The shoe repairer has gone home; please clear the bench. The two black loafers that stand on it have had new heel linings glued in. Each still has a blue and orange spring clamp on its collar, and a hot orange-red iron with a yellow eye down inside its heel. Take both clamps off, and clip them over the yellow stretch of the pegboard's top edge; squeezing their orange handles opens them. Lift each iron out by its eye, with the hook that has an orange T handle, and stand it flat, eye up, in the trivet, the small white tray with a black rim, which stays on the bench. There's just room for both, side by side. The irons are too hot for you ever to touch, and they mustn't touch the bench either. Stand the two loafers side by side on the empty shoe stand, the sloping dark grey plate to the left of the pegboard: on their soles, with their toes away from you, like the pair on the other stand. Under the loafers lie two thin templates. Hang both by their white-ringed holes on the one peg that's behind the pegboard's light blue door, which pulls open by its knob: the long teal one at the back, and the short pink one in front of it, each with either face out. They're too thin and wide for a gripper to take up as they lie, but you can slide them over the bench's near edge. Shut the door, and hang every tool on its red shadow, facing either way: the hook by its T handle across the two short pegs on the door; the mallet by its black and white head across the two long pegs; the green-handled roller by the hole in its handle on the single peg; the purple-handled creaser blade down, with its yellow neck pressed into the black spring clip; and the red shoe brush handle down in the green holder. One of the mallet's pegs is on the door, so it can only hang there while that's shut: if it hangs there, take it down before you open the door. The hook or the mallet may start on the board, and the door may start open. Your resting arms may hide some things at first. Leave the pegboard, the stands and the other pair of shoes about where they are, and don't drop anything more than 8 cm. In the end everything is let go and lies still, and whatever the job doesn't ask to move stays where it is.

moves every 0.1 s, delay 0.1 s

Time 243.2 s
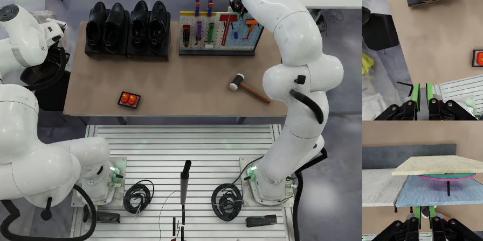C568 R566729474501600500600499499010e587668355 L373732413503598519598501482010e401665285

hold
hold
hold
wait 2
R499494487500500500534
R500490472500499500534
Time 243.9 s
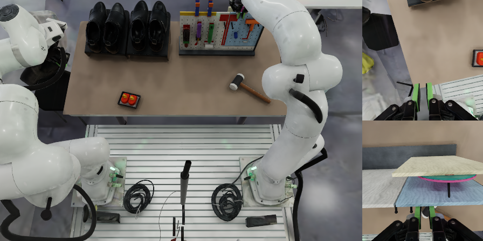C568 R565728473500600500600500499013e588667354 L373732413503598519598501482010e401665285

R501490468499499499531
R505493468499497498523
R507496470498494497515
R508494465498493498507
R510493464498492498500
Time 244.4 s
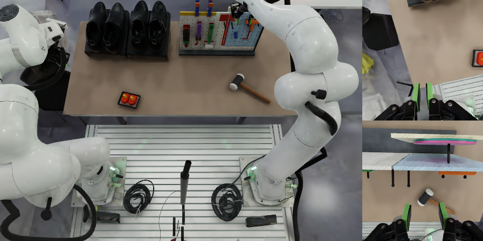C568 R567723457502600498600498507045e594661342 L373732413503598519598501482010e401665285

R512498464497490496500
R511502467497489496500
R510509469496488496500
R511519470495487497500
R507520479496490497500
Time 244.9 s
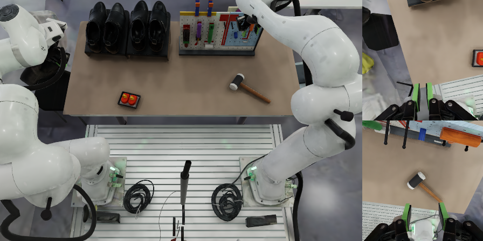C568 R573725440509599492596494529045e601658332 L373732413503598519598501482010e401665285

R505523486497491498500
R506527486496489498500
R506534485496489498500
R505533487497489498500
R505531486496489498500
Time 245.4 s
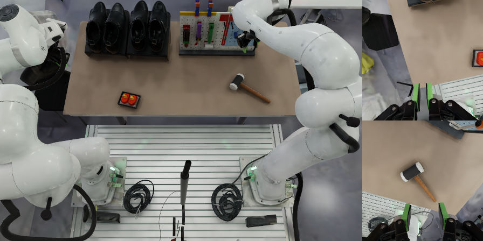C568 R575739434514598488588493547045e602658329 L373732413503598519598501482010e401665285

R505533486496489497500
R505533487496489497500
R505534487496489498500
R505533488495489498500
R505533488496489498500
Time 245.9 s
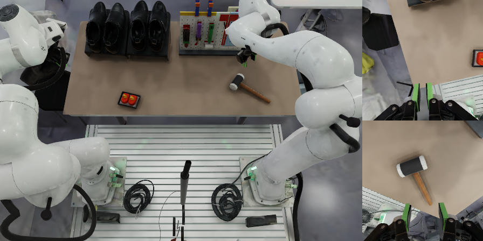C568 R577756427520596483576495564045e602658330 L373732413503598519598501482010e401665285

R505533488496489497500
R505531488496490498500
R503519492497494499500
R502515495498495499500
R503514494498494499500
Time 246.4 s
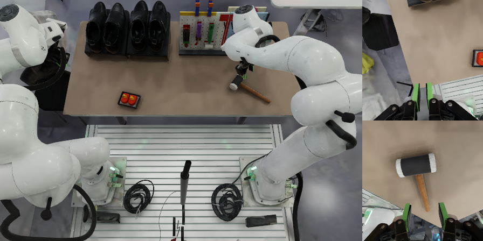C568 R579768422525595480566498575045e600658332 L373732413503598519598501482010e401665285

R503518493498495498500
R503514495499496499500
R502509496499496499500
R502508496499497499500
R502508496499497499500
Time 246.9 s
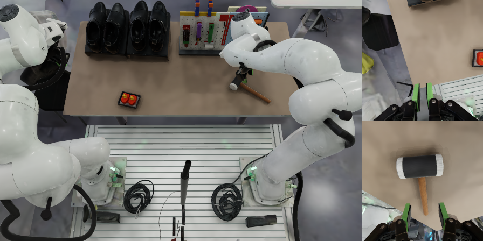C568 R580775420528594480560499580045e599658333 L373732413503598519598501482010e401665285

R502508497
R502508496499498499500
R502507496499498499500
R501505498
R501502499
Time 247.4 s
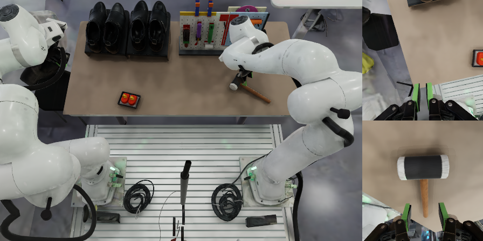C568 R580778419530593480557500582045e598658334 L373732413503598519598501482010e401665285

hold
hold
hold
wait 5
R501510499
R502519498
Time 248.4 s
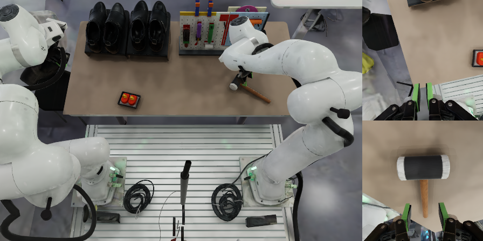C568 R580778418530593479557500582045e598659334 L373732413503598519598501482010e401665285

R502517500
R502514501
R502512501
R502516500
R501511501
